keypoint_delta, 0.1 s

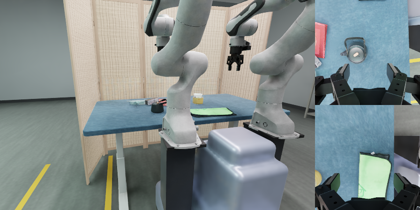R 536 47 1137, 0 100 -2, 18 -2 -98, 85. L 38 56 1063, 1 100 0, 12 0 -99, 61. Camera 343, 0 26 97, 100 0 0

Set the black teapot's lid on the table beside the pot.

L487543514490499527510501467
